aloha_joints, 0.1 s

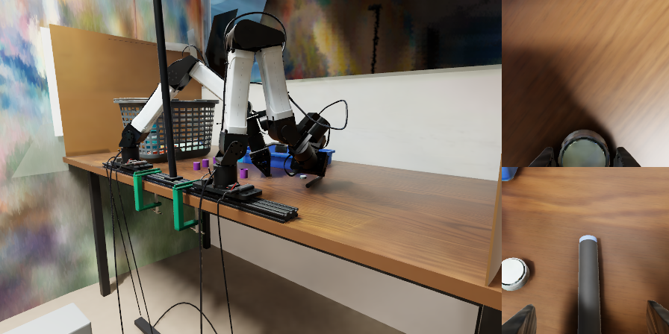R joints -31 96 18 37 -35 -25, 321 -334 40, 83 16 -54, 19 -98 -1, 53. L joints -54 130 92 -32 0 -2, 295 -156 16, 20 -27 -94, -80 -60 0, 28. Camera -519 -792 242, 74 64 -20, 66 -75 0
[-0.944, 2.269, 1.607, -0.559, 0.004, -0.027, 0.29, -0.548, 1.681, 0.318, 0.641, -0.609, -0.430, 0.54]

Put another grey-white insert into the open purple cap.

[-0.944, 2.237, 1.631, -0.576, 0.005, -0.028, 0.18, -0.548, 1.681, 0.318, 0.641, -0.608, -0.430, 0.55]
